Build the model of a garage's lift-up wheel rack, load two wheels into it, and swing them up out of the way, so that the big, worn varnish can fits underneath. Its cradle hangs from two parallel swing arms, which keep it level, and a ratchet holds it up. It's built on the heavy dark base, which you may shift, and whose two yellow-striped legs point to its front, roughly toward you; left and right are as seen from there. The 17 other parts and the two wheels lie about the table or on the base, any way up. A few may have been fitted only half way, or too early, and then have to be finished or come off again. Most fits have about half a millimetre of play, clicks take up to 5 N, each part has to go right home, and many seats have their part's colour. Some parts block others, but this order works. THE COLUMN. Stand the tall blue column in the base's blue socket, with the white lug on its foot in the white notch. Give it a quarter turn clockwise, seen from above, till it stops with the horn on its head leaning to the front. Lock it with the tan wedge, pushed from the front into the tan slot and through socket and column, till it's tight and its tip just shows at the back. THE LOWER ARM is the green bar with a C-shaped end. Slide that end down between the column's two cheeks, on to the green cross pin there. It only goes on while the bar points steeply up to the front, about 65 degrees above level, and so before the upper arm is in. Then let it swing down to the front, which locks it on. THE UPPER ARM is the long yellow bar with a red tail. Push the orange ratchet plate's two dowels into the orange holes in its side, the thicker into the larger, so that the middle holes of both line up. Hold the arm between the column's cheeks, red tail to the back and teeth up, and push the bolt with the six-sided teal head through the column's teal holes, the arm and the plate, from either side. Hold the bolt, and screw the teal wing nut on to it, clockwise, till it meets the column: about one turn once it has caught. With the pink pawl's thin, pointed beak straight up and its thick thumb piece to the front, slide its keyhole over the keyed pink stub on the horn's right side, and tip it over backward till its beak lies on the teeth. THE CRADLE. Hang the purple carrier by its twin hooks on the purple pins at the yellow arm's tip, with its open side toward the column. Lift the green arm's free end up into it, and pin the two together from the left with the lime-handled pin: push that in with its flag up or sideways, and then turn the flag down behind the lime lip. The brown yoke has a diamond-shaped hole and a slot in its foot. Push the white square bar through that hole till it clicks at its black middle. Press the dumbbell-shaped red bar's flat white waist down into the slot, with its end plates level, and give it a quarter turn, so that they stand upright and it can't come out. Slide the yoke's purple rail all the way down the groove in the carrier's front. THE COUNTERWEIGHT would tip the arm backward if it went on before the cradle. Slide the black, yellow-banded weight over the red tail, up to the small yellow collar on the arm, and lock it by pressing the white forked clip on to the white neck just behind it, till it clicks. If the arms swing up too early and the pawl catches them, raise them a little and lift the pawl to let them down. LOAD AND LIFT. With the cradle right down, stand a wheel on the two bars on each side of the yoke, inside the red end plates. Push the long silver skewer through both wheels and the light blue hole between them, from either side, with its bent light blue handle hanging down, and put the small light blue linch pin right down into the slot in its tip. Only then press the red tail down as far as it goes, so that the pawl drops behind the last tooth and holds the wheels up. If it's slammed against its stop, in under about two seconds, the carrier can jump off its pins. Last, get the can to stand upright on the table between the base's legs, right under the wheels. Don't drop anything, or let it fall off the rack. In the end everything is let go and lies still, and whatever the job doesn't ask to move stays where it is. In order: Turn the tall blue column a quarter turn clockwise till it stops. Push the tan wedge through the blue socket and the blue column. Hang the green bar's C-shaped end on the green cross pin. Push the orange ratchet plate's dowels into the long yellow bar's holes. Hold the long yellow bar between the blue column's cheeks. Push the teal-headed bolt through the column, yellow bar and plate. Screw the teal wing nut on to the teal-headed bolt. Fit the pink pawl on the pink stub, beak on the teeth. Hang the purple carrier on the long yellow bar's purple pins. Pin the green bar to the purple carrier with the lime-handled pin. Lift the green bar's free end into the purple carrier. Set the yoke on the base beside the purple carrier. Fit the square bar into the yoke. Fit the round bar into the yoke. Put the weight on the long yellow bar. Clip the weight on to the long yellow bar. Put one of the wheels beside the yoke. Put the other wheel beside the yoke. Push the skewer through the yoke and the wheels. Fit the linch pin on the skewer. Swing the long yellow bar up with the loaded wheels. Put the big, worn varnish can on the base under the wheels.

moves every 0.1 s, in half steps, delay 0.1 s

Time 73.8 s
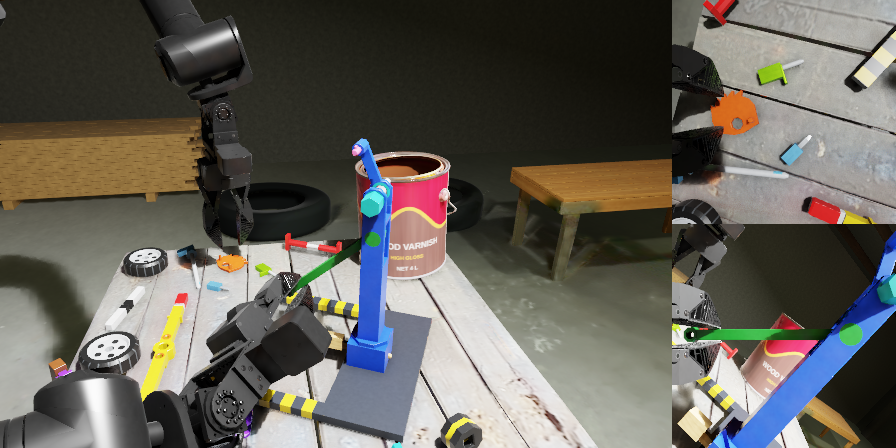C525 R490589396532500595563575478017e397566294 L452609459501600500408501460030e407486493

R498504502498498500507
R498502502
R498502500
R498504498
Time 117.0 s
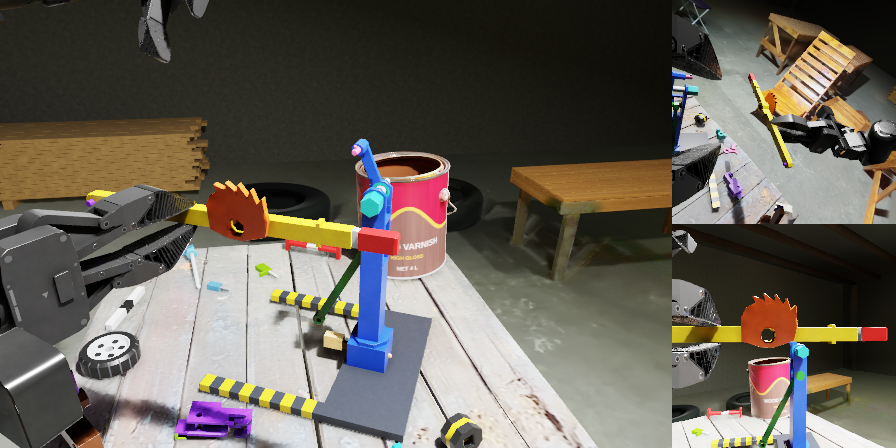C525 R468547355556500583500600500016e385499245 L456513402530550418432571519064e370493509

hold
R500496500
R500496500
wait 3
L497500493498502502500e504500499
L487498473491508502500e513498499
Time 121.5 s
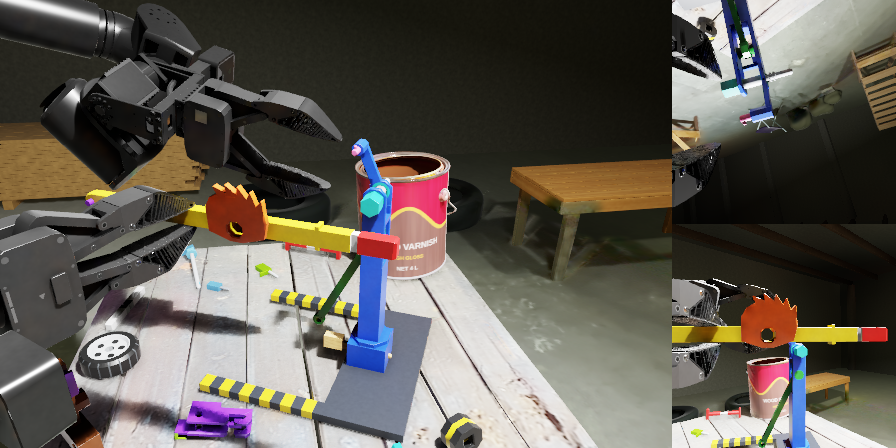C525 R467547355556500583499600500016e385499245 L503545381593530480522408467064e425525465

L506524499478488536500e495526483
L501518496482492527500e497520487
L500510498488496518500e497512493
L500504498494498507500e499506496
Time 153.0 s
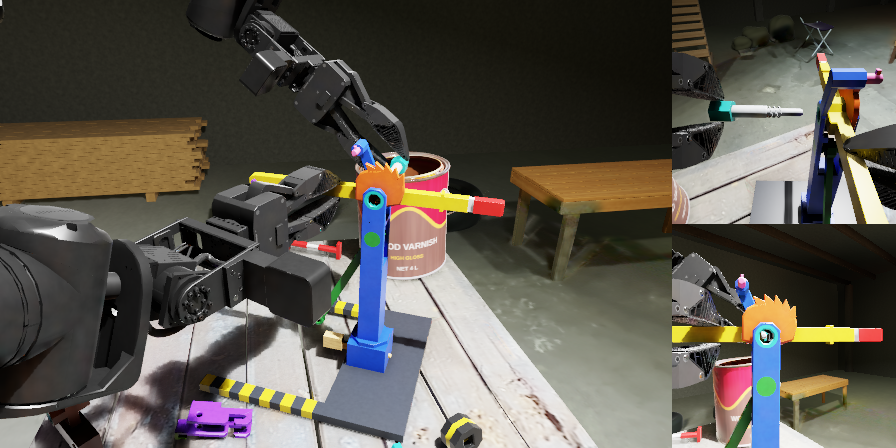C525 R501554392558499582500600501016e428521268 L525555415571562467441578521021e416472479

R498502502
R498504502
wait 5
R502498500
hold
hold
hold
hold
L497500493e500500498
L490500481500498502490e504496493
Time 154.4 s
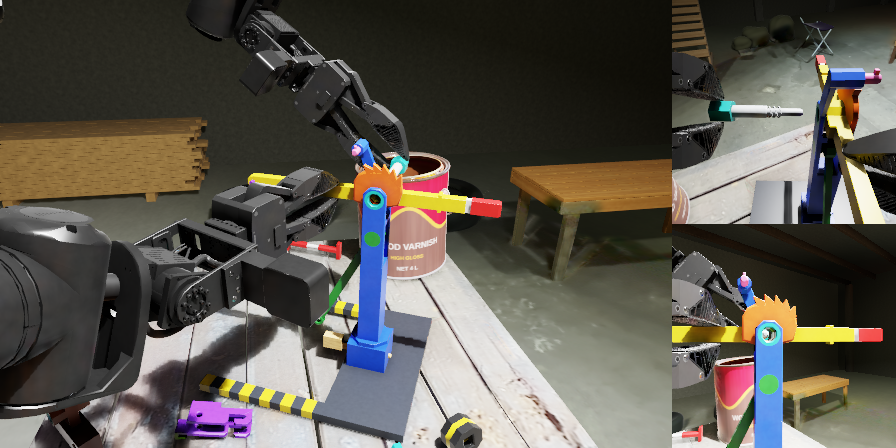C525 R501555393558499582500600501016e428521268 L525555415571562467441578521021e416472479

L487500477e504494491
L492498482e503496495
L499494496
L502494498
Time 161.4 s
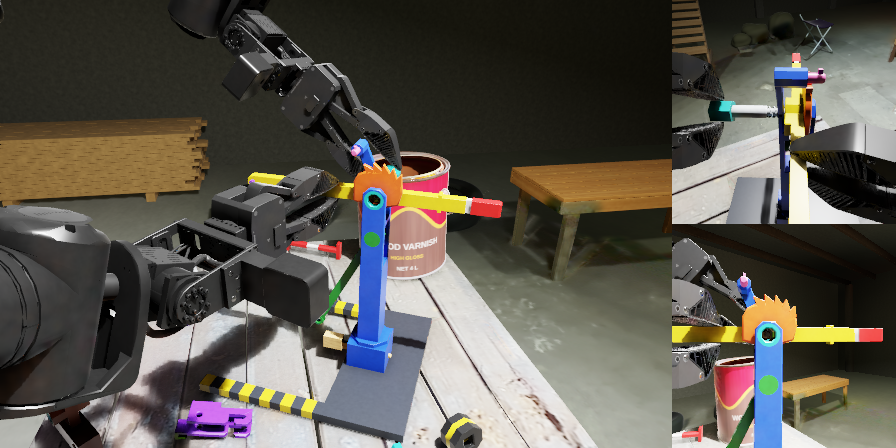C525 R501555392558499582500600501016e428521268 L521555406570563468440577520021e419471475

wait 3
L499498496
L497498493
L497500495
L497500495
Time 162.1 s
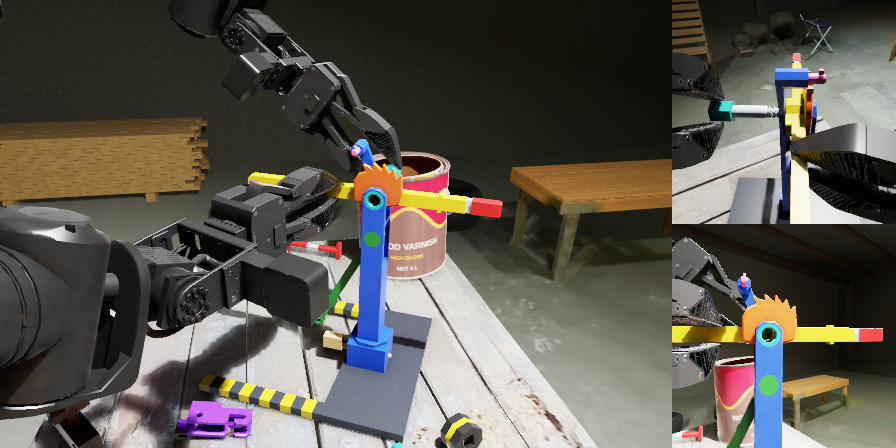C525 R501555392558499582500600501016e428521268 L521555406570564468440577521021e419470475

L501500496
hold
hold
L502498498
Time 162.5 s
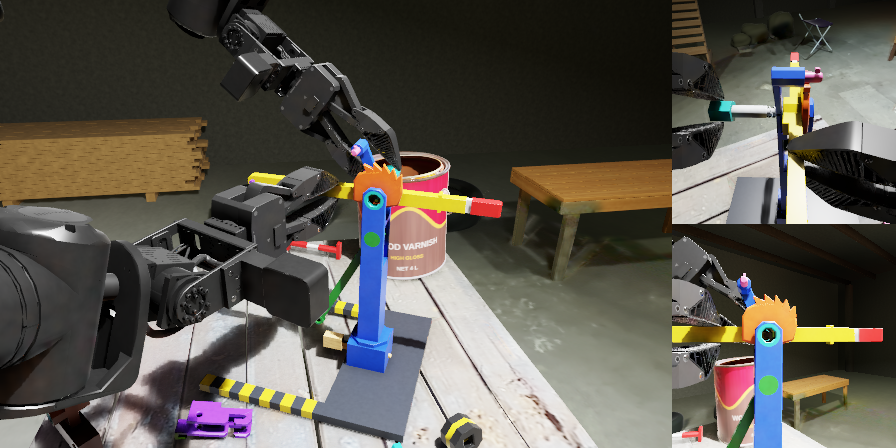C525 R501555392558499582500600501016e428521268 L521555405570564468440577521021e419470474

hold
L500500500
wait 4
L498500498
hold
L497500493
L498500491
L498500491
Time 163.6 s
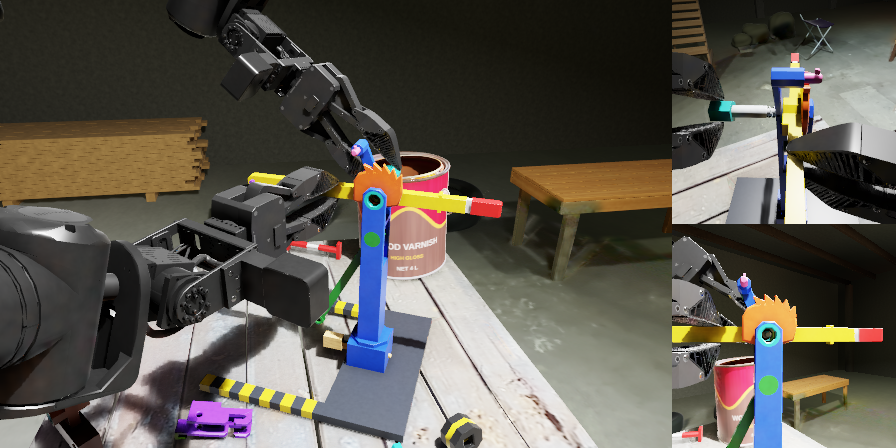C525 R501555392558499582500600501016e428521268 L521555405570564468440577520021e419470474

L496500491
L496500489
L496500489
L498500491
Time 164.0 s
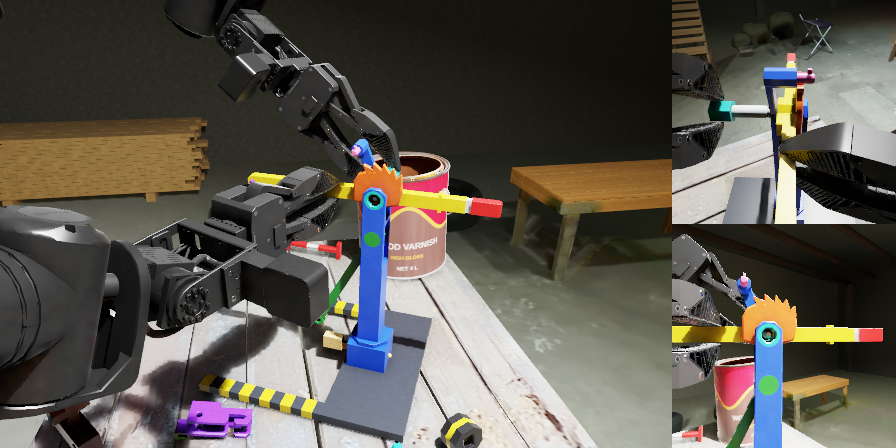C525 R501555392558499582500600501016e428521268 L520555404570564468440577520021e420470474

L496500491
L496500491
L496500489
L498500489
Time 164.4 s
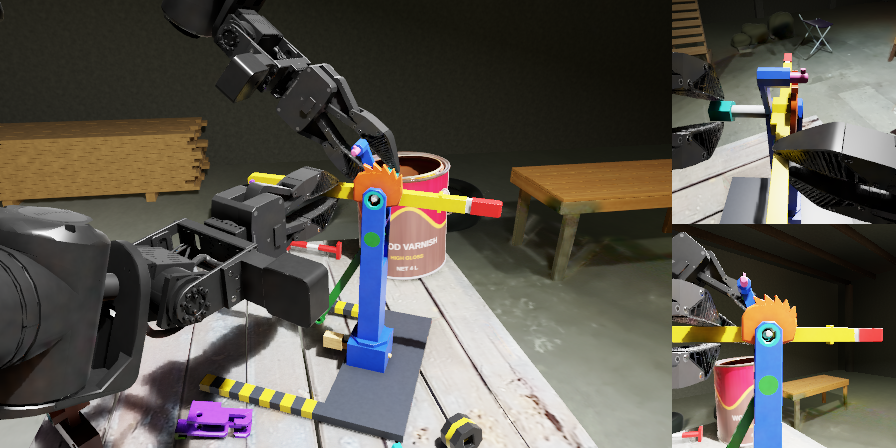C525 R501555392558499582500600501016e428521268 L520555403570563468440577520021e420470473

L498500491
L496500491
L496498489
L496498489
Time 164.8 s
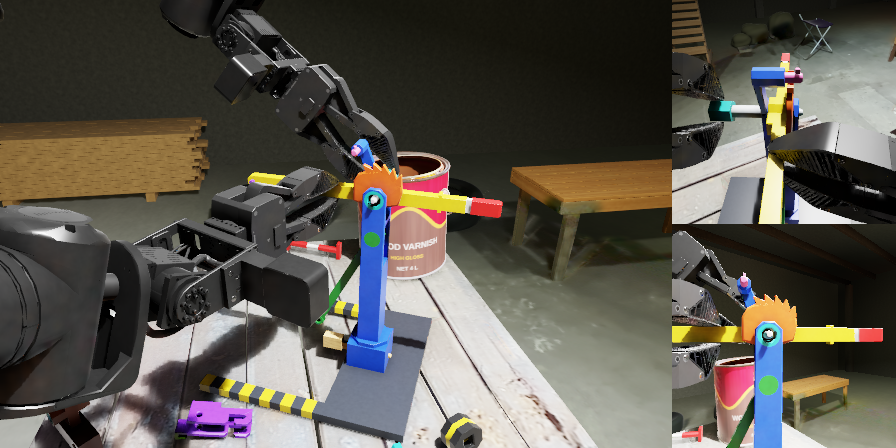C525 R501555392558499582500600501016e428521268 L520555402570564468440577520021e420470473

L497500487
L495498487
L496498489
L496498489
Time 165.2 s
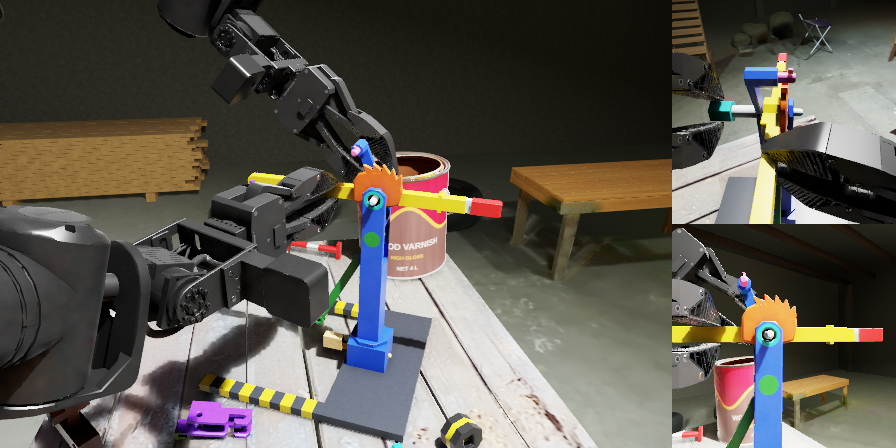C525 R501555392558499582500600501016e428521268 L519555400570564468440577520021e421470472

L497500487
L497498487
L497498487
L497498487
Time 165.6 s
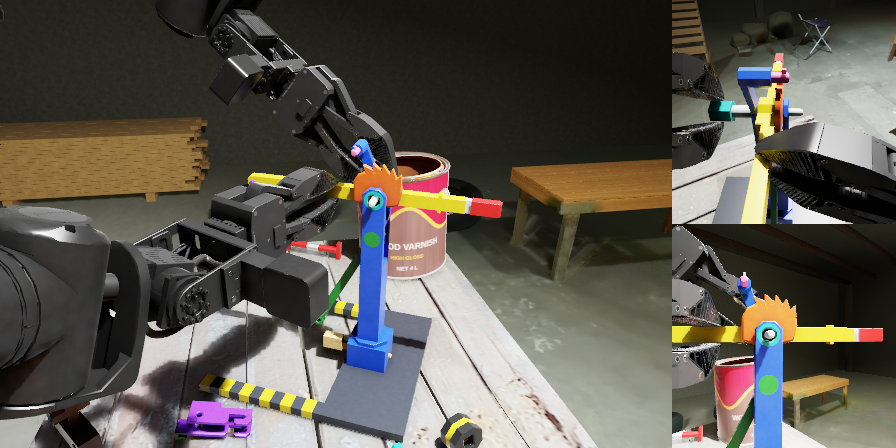C525 R501555392558499582500600501016e428521268 L519555399570564468440577520021e421470471

L496498489
L496498489
L497498487
L497498487
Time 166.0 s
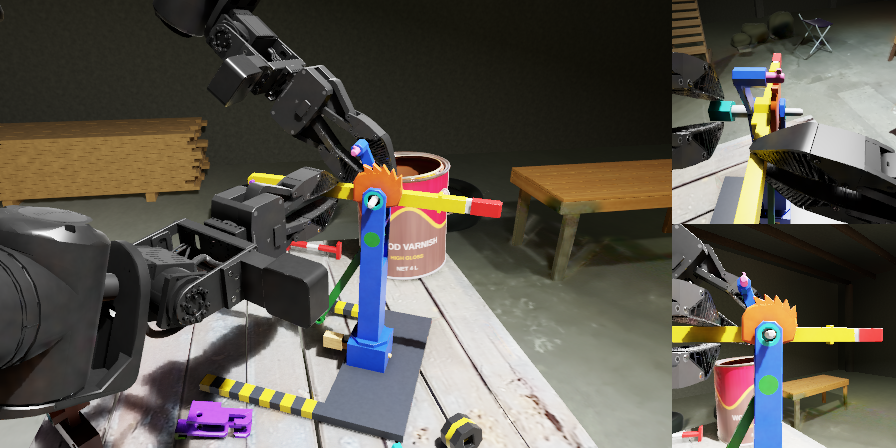C525 R501555392558499582500600501016e428521268 L518555398570564468439577520021e421470471

L497498487
L497498487
L496498489
L496498489
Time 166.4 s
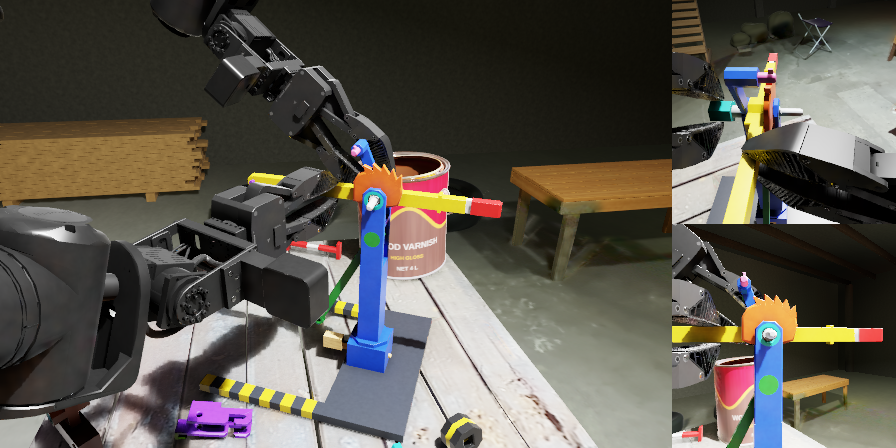C525 R501555392558499582500600501016e428521268 L518555397570564468439577520021e422470470

L497498487
L497498487
L495498487
L497498487
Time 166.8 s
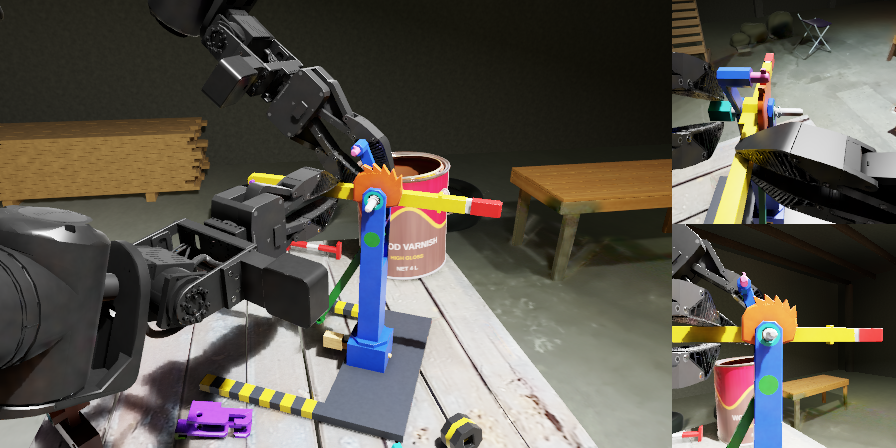C525 R501555392558499582500600501016e428521268 L518555396570564468439577520021e422470469

L497498487
L496498489
L497498493
L499498496
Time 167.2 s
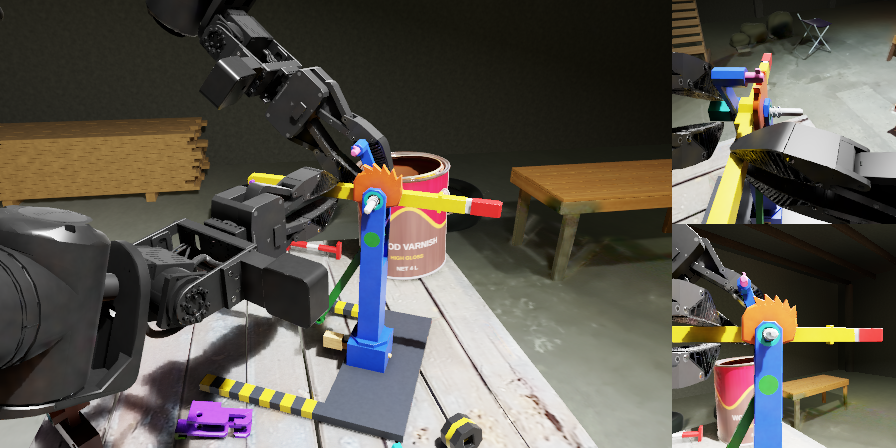C525 R501555392558499582500600501016e428521268 L517555395570564468440577521021e422470469

L499498496
L499498496
L499500496
L499500496
L499498496
L499500496
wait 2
R500500500500498502540
R500500500500498502540
R502500498500500500540
R502502498500502500522
R500502500500500500509
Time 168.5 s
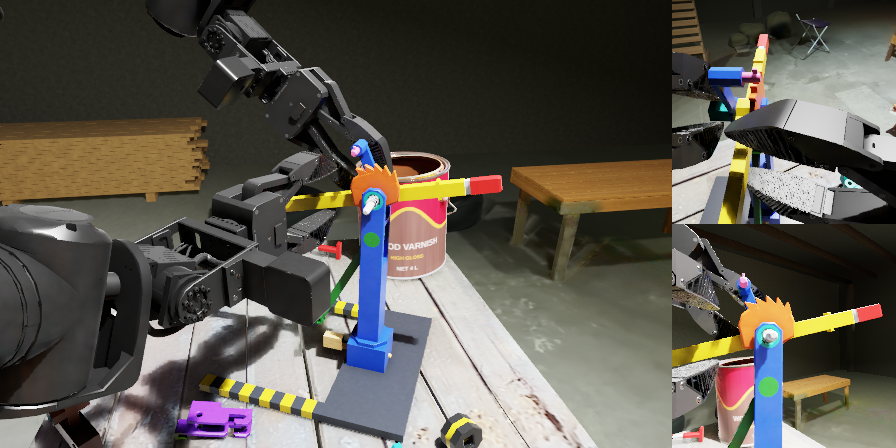C525 R501554392558499582500600501054e428521268 L517555394570564468440577521021e423470468

R495502503
hold
hold
hold
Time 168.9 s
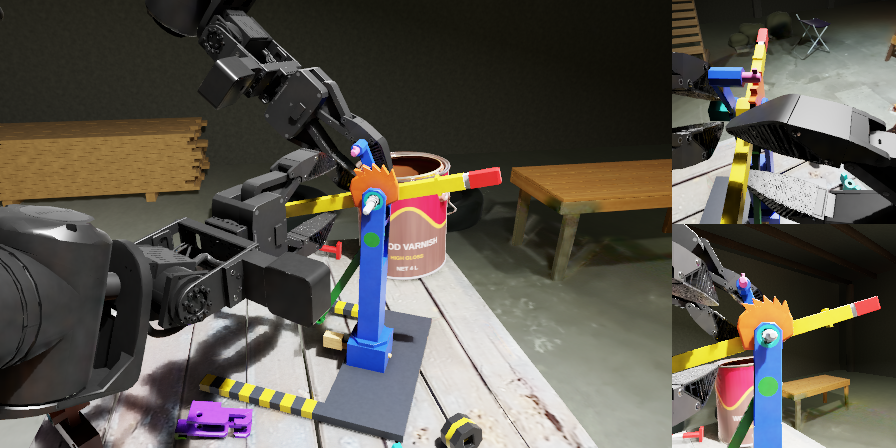C525 R501554392557499582500600501060e428521268 L517555394570564468440577521021e423470468

R500514500
R500524500
R498530500
R498526500
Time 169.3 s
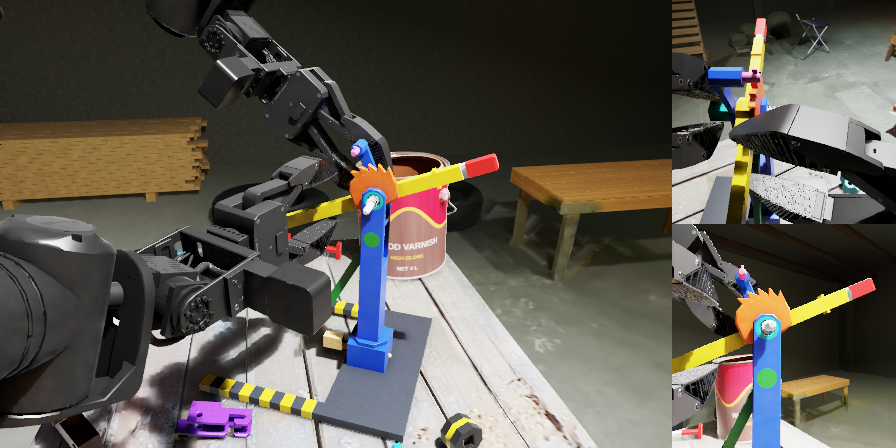C525 R501557392557499582500600501060e429522268 L517555394570564468440577521021e423470468

R498522500
R500520500
R498514502
R495508497
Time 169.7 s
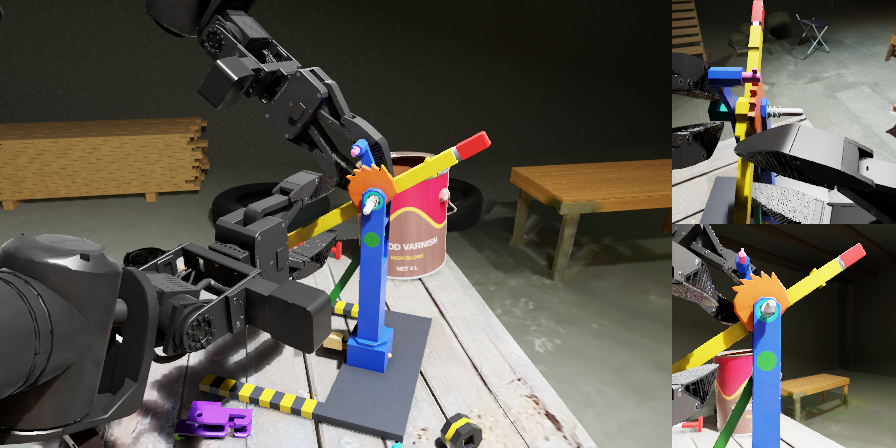C525 R501561392557499582500600501060e429523269 L517555394570564468440577521021e423470468

R491502492
R492500488
R490500490
R491500492
